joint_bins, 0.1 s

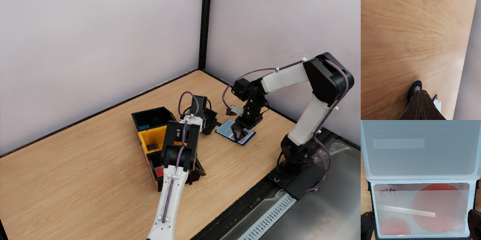R joints -3 80 39 -41 -3 -12, 229 -309 24, 13 4 -99, 16 -99 -2, 89. L joints -52 157 125 -5 20 -74, 367 -283 13, 18 -81 -56, 8 -55 83, 0. Camera -245 431 796, 58 -50 -64, -65 -76 0

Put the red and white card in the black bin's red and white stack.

128 128 128 128 128 128 240 128 128 129 127 127 128 1
